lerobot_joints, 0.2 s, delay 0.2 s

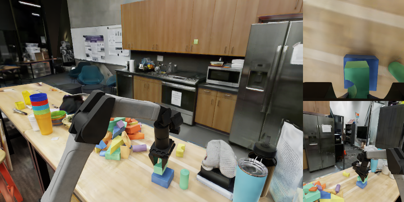R joints -24 120 100 -60 -5 -24, 370 -166 78, 20 2 -98, 2 -100 -1, 28. Camera -136 -382 556, 85 42 -33, 45 -89 1
{"j1.pos": -23.8, "j2.pos": 119.6, "j3.pos": 99.9, "j4.pos": -60.1, "j5.pos": -5.4, "j6.pos": -24.3, "grip.pos": 38}

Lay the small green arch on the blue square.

{"j1.pos": -24.5, "j2.pos": 120.9, "j3.pos": 98.1, "j4.pos": -56.5, "j5.pos": -5.1, "j6.pos": -23.7, "grip.pos": 28}
